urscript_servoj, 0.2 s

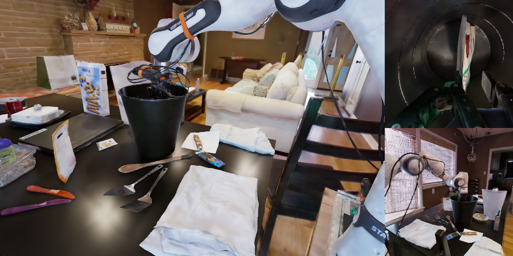R joints -13 38 8 -82 0 126 83, 746 -72 186, 11 8 -99, 99 2 11, 32. Camera 157 500 479, 53 -74 -41, -80 -60 4
servoj([-0.2239, 0.6579, 0.1333, -1.4265, -0.0075, 2.1914, 1.4424])
rq_move(163)

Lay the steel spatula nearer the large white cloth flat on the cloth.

servoj([-0.2239, 0.5810, 0.1355, -1.4063, -0.0029, 2.0766, 1.4490])
rq_move(141)
